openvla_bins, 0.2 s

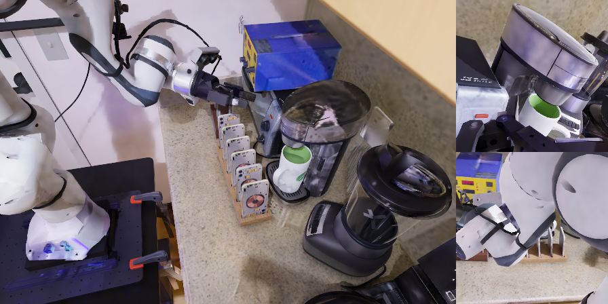R 65 -138 761, 92 34 -18, -30 37 -88, 84. Camera 749, 0 -66 -75

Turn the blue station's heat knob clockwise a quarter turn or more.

117 100 162 101 104 101 255
